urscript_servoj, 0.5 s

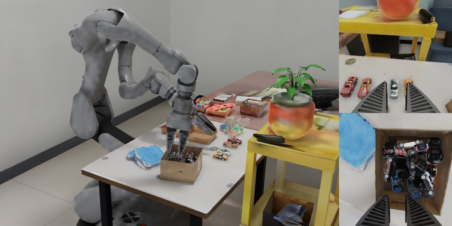R joints 57 -38 -156 -93 40 -18 61, 482 -342 107, -13 -11 -99, 98 13 -14, 32. L joints 69 -10 35 -122 -23 66 48, 563 -60 111, 82 -11 -57, -13 -99 0, 37. Camera 965 -1730 818, -32 88 -34, 94 34 0
servoj([0.9928, -0.6560, -2.7162, -1.6156, 0.7031, -0.3073, 1.0663]) # right
rq_move(186) # right
servoj([1.2124, -0.1670, 0.6026, -2.1249, -0.3954, 1.1568, 0.8448]) # left
rq_move(175) # left

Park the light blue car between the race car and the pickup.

servoj([0.9460, -0.6558, -2.7130, -1.6068, 0.7153, -0.3306, 1.0266]) # right
rq_move(188) # right
rq_move(174) # left
